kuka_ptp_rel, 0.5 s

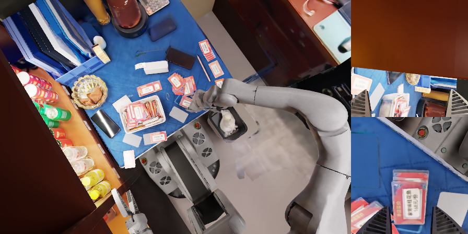R joints 16 -54 -126 -98 -76 45 10, 529 -229 44, 22 15 -96, -55 83 1, 63. L joints 154 -18 -14 -163 -98 21 25, 357 262 220, 92 0 -39, 39 2 92, 119. Camera 432 -63 1080, 8 -6 -100, -56 -83 0

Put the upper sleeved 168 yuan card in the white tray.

R: PTP_REL {A1 -1.80, A2 1.17, A3 0.05, A4 1.55, A5 0.52, A6 -1.66, A7 1.12}
R: GRIP(63.1)
